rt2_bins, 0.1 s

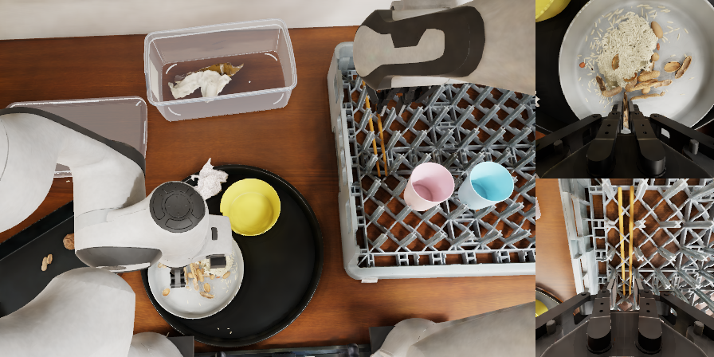R 448 -230 153, -9 0 -100, -2 -100 0, 26. L 200 196 30, -1 19 -98, -100 -5 0, 6. Camera 24 28 889, 37 -2 -93, -5 -100 0

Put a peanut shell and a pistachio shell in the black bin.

0 128 128 128 128 128 128 177 128 128 128 128 128 128 255
